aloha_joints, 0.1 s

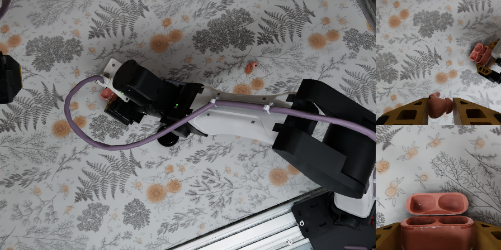R joints 40 119 70 4 2 2, 389 45 27, 54 45 -71, 64 -76 0, 60. L joints -19 107 121 -81 1 3, 396 187 257, 36 -12 -93, -33 -95 -1, 20. Camera 133 -6 762, 18 -8 -98, -36 -93 1
[-0.332, 1.876, 2.110, -1.418, 0.014, 0.057, 0.22, 0.706, 2.080, 1.218, 0.077, 0.028, 0.029, 0.64]

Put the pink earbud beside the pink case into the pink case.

[-0.327, 1.890, 2.107, -1.407, 0.020, 0.058, 0.15, 0.758, 2.020, 1.198, 0.157, 0.131, 0.051, 0.58]
